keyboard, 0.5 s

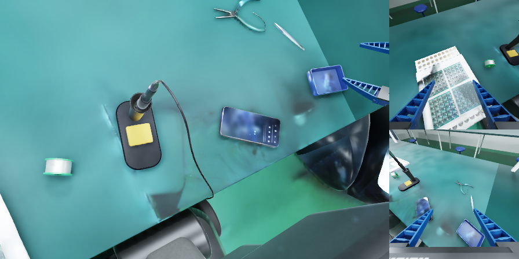R 535 523 284, -66 61 44, 55 -1 84, 101. L -268 525 -75, -5 70 71, 100 3 5, 91. Camera 726, 29 94 20, 96 -29 0

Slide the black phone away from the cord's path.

R> a15 f15 s11 q2 l2 L> d20 f11 w14 k7 x1
